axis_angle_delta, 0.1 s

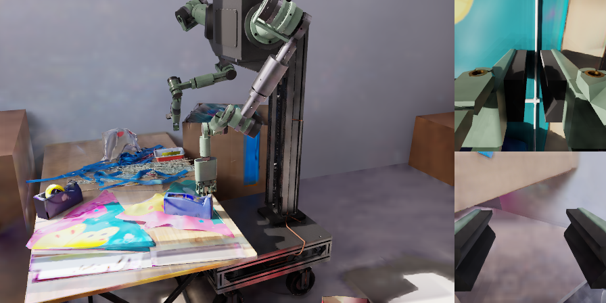R 139 -697 176, -16 -70 -70, -16 -68 71, 52. L 223 -6 19, 0 0 -100, -100 3 0, 10. Base. Camera 848 1576 869, -39 -85 -34, -91 42 0

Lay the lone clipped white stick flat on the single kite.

right position: 0.0 0.0 0.0; gripper: 5.2
left position: -0.3 -0.3 0.5; rotation: -0.83 0.48 -0.27 0.4; gripper: 1.1
base: 0.0 0.0 0.0
